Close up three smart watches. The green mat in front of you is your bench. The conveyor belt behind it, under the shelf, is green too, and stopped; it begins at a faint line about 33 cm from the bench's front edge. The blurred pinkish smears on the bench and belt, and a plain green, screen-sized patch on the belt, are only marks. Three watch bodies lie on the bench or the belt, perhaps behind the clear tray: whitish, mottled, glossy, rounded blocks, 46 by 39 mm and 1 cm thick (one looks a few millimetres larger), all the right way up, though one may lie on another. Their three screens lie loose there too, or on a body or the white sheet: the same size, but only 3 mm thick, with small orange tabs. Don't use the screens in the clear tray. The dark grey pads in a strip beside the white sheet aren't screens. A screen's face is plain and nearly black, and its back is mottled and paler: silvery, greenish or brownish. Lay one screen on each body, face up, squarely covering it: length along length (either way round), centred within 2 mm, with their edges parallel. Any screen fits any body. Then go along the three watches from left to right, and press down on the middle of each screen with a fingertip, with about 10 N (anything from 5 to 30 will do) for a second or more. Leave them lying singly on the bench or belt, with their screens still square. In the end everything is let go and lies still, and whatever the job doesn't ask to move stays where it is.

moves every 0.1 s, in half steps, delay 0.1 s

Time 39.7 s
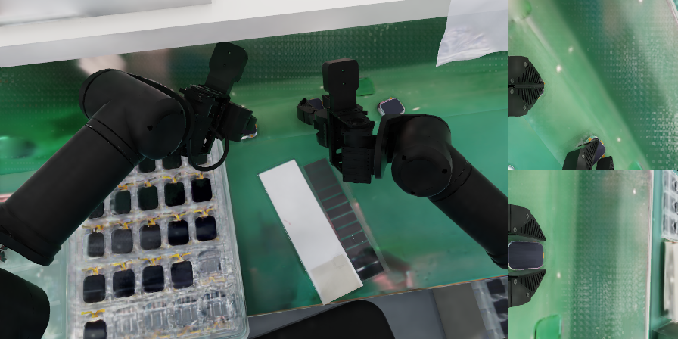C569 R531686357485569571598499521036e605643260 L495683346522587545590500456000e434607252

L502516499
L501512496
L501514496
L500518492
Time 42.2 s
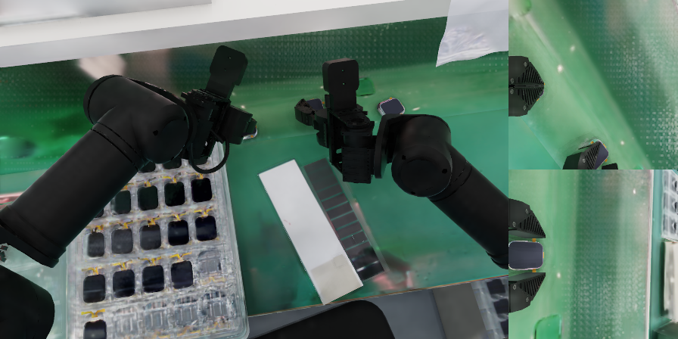C569 R531686357485569571598499521045e604643260 L496686346522587545590500456000e435608252

L496520484
R501486498 L498506493498502501500
R501472496498502499500 L500494500500502500500
R501468467484514498460 L500494500
R501470442471524498460
R492478446477518502465 L501504498
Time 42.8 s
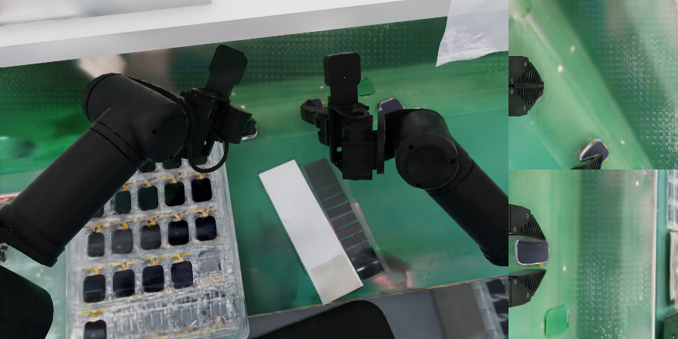C569 R533681350494577564599499511017e600644260 L495685346522587545590500456000e435608252

R496484463485512500484 L501510496
R498494479494506500500 L500514494
R494496492 L497518487496500501500
L495518486
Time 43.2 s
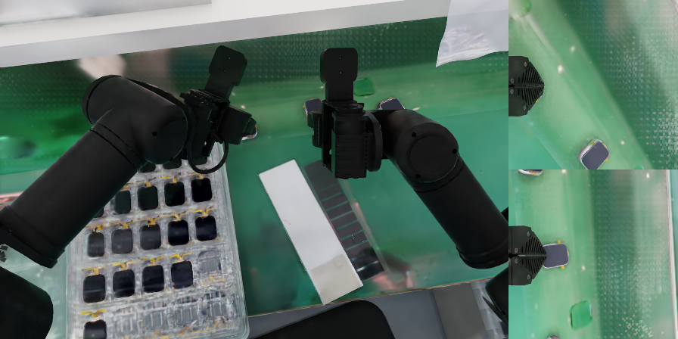C569 R532679345497580559600500505000e594646259 L495686346522586545590500456000e434608252

L496522484495500503500
Re508496508 L496520484495500503500
Re508496508 L496520484
L496520484
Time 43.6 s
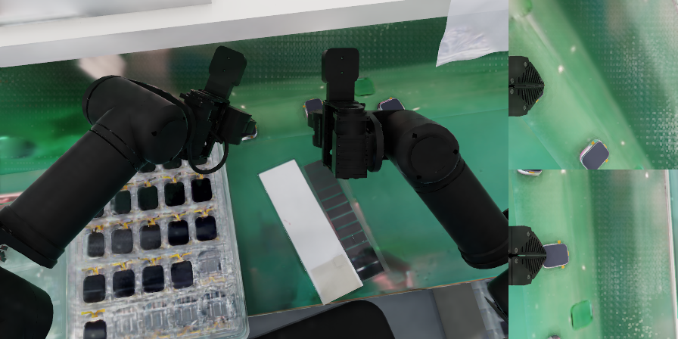C569 R532679345497580559600500505000e595645260 L495686346522587545590500456000e434608252

L496520484
L498520485
L498520485
L496520484
L496520484
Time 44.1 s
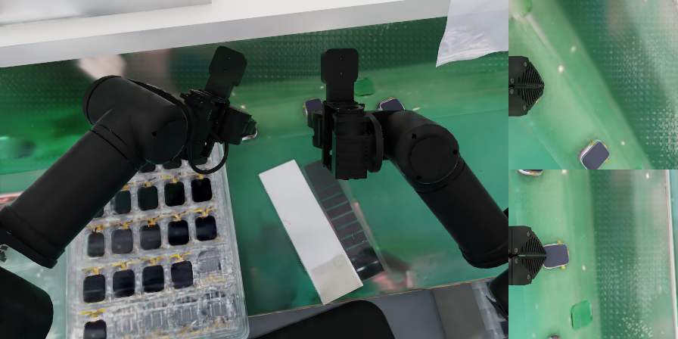C569 R532679345497580559600500506000e595645260 L495686346522587545590500456000e434608252

L496520484
L498520485
L498520485
L496520484
L496520484
R500500523 L498520485
R498500543 L498520485
R499506556 L496520484
R499514556 L496520484
R502522538 L496520484
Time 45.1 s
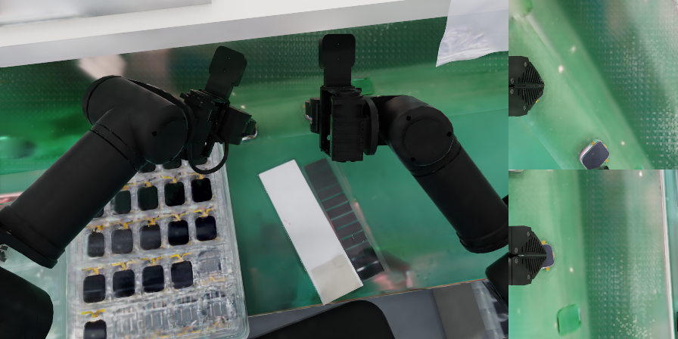C569 R531681354496580559600500506000e594643265 L495686346522587545590500456000e434608252

R501526519 L496520484
R502520507 L498520485
R501512502 L498520485
R502508501 L496520484
